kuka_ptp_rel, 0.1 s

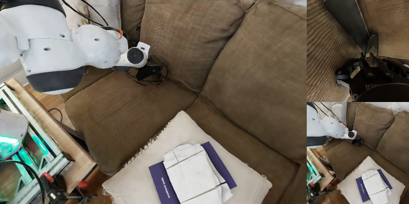R joints -39 97 41 -83 5 182 -111, 671 42 30, 44 46 -77, -84 53 -16, 26. Camera 231 -527 741, 31 39 -86, 64 -76 -11

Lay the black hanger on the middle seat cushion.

PTP_REL {A1 -0.14, A2 0.03, A3 0.06, A4 -0.14, A5 -0.16, A6 0.10, A7 -0.25}
GRIP(0.0)
